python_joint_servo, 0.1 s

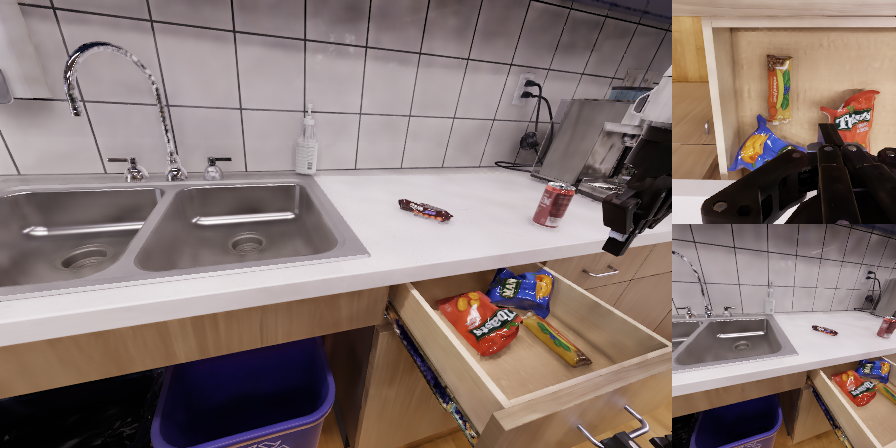R joints 2 -20 -8 -160 -8 142 -4, 371 -36 284, 3 -4 -100, -6 100 -4, 0. Camera 146 456 462, 86 -25 -44, -25 -97 6
arm.servo_j([0.043, -0.353, -0.137, -2.800, -0.137, 2.471, -0.077])
arm.gripper.move(0.000)

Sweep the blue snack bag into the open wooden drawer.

arm.servo_j([-0.033, -0.225, -0.108, -2.790, -0.295, 2.627, 0.033])
